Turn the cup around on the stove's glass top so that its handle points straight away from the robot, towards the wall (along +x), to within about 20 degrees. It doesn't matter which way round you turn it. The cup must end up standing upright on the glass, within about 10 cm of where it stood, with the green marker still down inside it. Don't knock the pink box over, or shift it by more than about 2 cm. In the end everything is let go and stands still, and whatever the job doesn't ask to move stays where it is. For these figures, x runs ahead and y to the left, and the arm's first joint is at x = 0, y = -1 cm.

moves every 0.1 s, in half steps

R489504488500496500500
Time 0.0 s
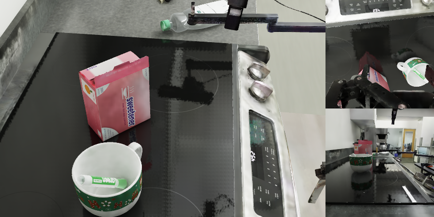C543 R530591400489599487479485403089e648497371

R478510479502494500500
R450524449504486499493
R421536423506478499493
R389556394510468498487
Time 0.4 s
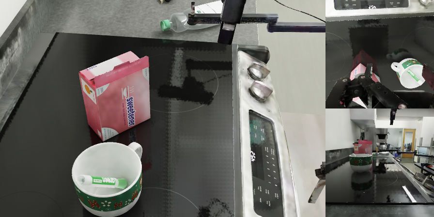C543 R525594392490599489486487402081e644497370

R364572378512460497492
R355586376511454495485
R353596383513452495491
R361604401513450493485
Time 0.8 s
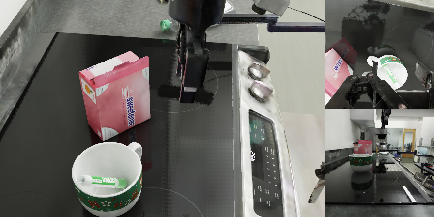C543 R510604373492599491505492400065e628498369

R368606412513450493492
R380610425513450493485
R390612433513450495492
R407602449511454495488
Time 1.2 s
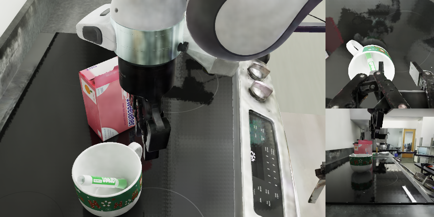C543 R494622358498600496531497405047e605507365

R422592460509458496495
R438566476505468497494
R451544488504478499500
R464522497504486501500
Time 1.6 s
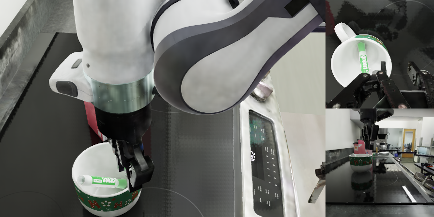C543 R488634353501600499545498411041e595514364

R473506501502490501500
R478498502502494501500
R482496501
R484498500
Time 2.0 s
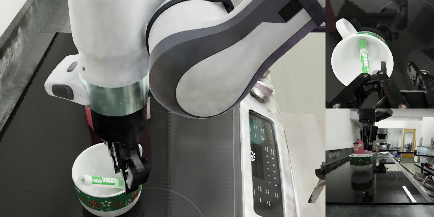C543 R487634353500600499546499411041e593515363

R486498502
R488500501
R492502500
hold
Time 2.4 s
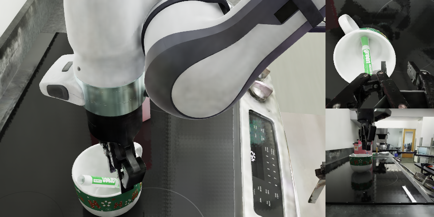C543 R485634353499600500547500412041e593515363

hold
hold
R504498501
R504496501
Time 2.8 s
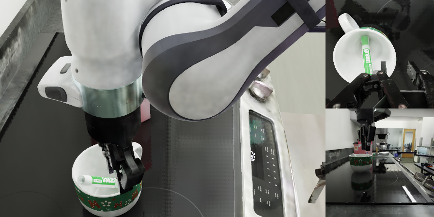C543 R485634353500600500548500412041e592516363

R504496501
R504498501
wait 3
R498512499
R493526498
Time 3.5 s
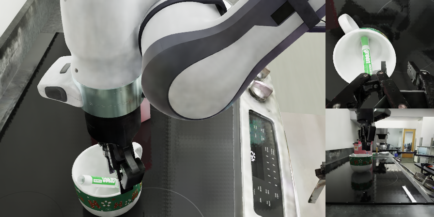C543 R485634353500600500548500412041e592516363

R493552498
R493574498
R489578499
R487574499
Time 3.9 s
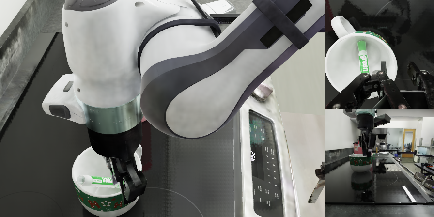C543 R486643353502600500548499412041e589519363

R487554499
R485534500
R485518500500500506485
R485508500500500506485
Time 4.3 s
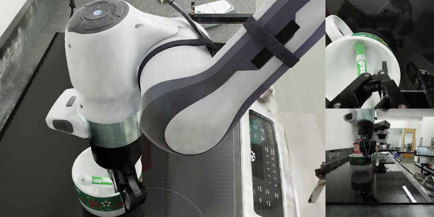C543 R486648353503600500548499412033e586521363

R485504500500500506463
R487504499500500506472
R487504499499500504475
R487504499499500504482
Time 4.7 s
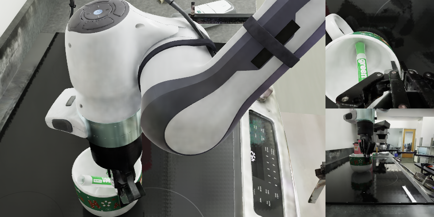C543 R485648353501600500548499412008e586521363

R489502499501500504491
R496502501500500502494
R498490500500500500495
R498478500500500500495
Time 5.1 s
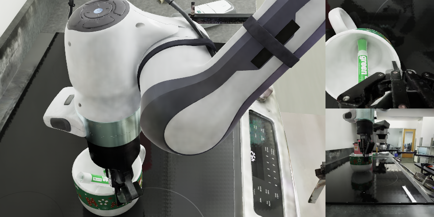C543 R484647353500600500548500412006e586521363

R498480500
R498480500
R498480500
R498480500
R498480500
R500480500
R502482501
R504484501
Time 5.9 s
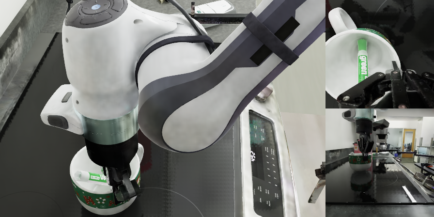C543 R483646353500600500548500412006e587521363

R506488500
R504494501
R504498501
R504502501
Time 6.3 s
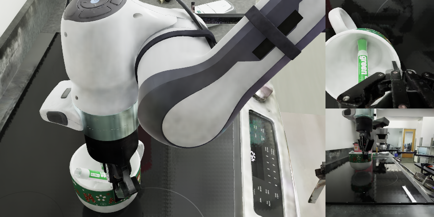C543 R484645353501600500548500412006e587520363

R504504501
R504504501
R502504500
R502502500
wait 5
R502500501500494502495
R505500503500488502495
R513500509500470502495
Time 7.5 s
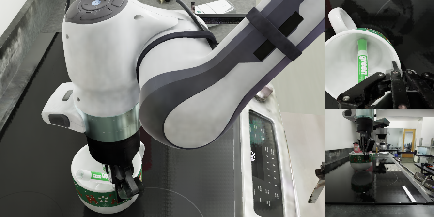C543 R485645353501600500552499414006e588520363

R518498514500454502495
R525496525499432502495
R527496534499416504495
R528496545499404504495
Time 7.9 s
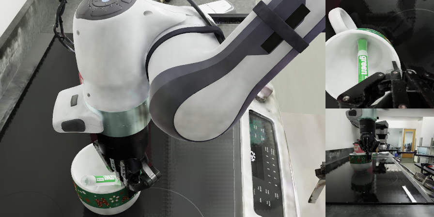C543 R488645356502600500578498437006e589519366

R525496549499398504495
R519494551499394504495
R511494551499392504495
R502494549497392505495
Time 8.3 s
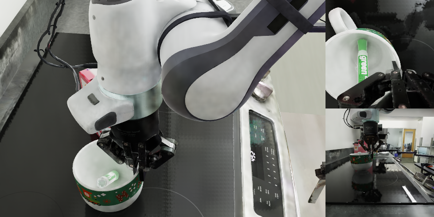C543 R492645364503600500599497487006e591517371

R493496547497390505495
R483496548497390505495
R476496545497392505495
R467498541497394505495
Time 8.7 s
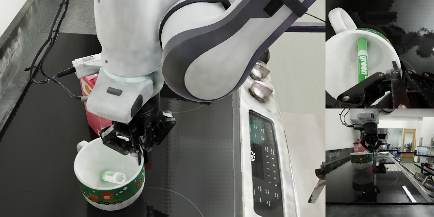C543 R492644373502600501590498543006e592517376

R459502535499394502495
R453506526499408502495
R449514519496420501495
R455522509496442499495
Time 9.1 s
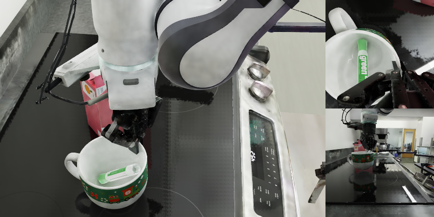C543 R489644378500600502561498579006e591518380

R460528504496458499495
R467526500496476499495
R472524495496488499495
R474516494496494501495
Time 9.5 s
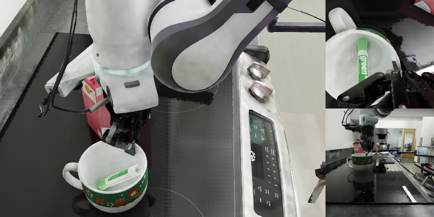C543 R487647379501600501549498587006e589520382

R476512494
R476508496
R478506495
R478508495
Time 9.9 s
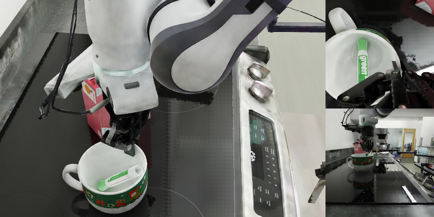C543 R487647379501600501548498587006e589521382

R478508495
R480508495
R485508498
R491506498
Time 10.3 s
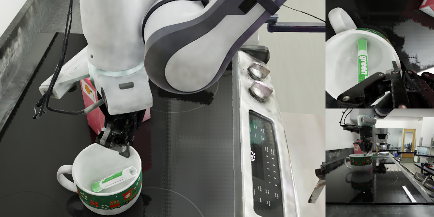C543 R484647378500600500549500587006e588522383

R498504499
R502502500
R506502499
R506502499
R506502499
R506502499
R506502499
R506502499
R506502499
R506502499
